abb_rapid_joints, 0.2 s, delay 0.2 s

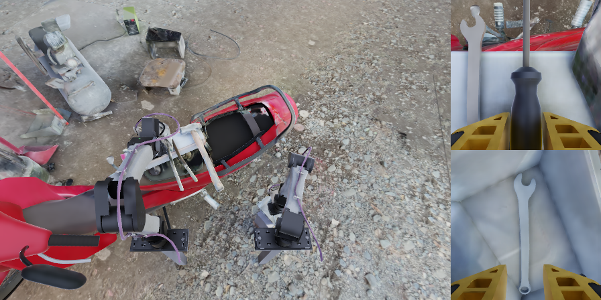R joints -18 184 64 36 -3 -32, 231 -295 226, 12 2 -99, 23 -97 1, 24. L joints 2 79 52 -35 -16 -21, 322 285 713, 43 29 -85, 46 -88 -7, 20. Camera -190 -12 1544, 53 -1 -85, -1 -100 0
T_ROB_R: MoveAbsJ [-18.2,183.6,63.9,35.9,-3.4,-31.6], vmax, fine, tool0;
T_ROB_R: g_MoveTo 23.6;
T_ROB_L: MoveAbsJ [2.2,79.5,51.5,-34.5,-15.8,-20.8], vmax, fine, tool0;
T_ROB_L: g_MoveTo 20.2;

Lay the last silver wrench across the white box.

T_ROB_R: MoveAbsJ [-17.4,189.1,71.4,34.5,-4.4,-30.6], vmax, fine, tool0;
T_ROB_R: g_MoveTo 22.7;
T_ROB_L: MoveAbsJ [2.3,79.7,49.9,-31.5,-15.5,-20.9], vmax, fine, tool0;
T_ROB_L: g_MoveTo 0.0;
